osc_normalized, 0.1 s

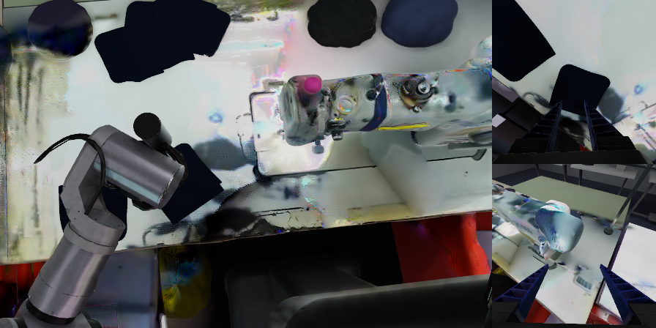R 260 -517 221, 73 39 -56, 50 -87 4, 103. L 258 303 57, 4 3 -100, 81 -59 2, 46. Camera 169 186 841, 14 -6 -99, -11 -99 4

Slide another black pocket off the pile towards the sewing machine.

[0.000, 0.000, 0.000, 0.000, 0.000, 0.000, -1.00, 0.043, -0.098, -0.021, -0.014, 0.014, -0.140, 0.11]
